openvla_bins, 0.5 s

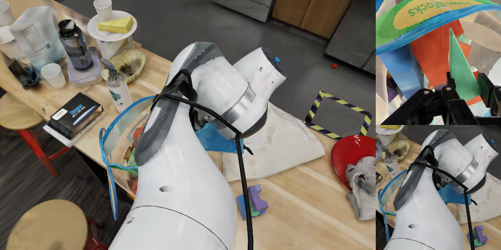R -46 37 686, -59 44 67, -79 -14 -60, 33. Camera 882, 0 -55 -83

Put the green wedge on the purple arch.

128 128 128 129 127 129 1
